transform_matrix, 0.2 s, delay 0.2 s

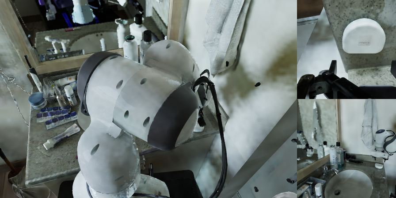R 352 -353 71, -1 -41 -91, 100 0 -1, 87. Camera -196 -47 853, 66 -8 -75, -11 -99 1
matrix: 0.001 1.000 -0.009 0.352 0.910 -0.005 -0.415 -0.353 -0.415 -0.008 -0.910 0.071; gripper: 0.087

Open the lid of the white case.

matrix: 0.000 1.000 -0.009 0.355 0.908 -0.003 -0.419 -0.353 -0.419 -0.008 -0.908 0.071
